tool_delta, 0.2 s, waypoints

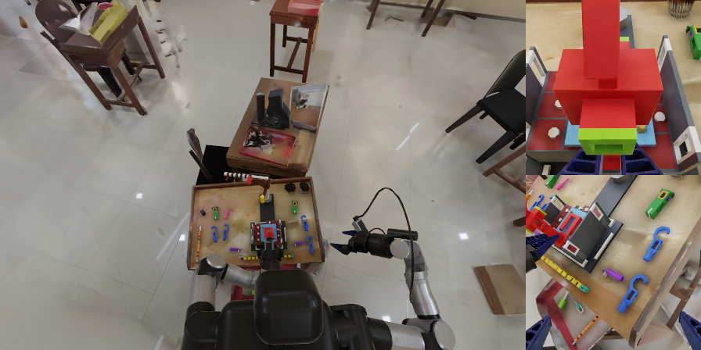R 319 1111 304, -68 63 38, 70 39 60, 103. L 11 1252 333, -4 49 87, 100 -1 5, 15. Camera 1338, -2 87 50, 100 2 0

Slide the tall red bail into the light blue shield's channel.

R500500500500500500500 L503499505500500500485
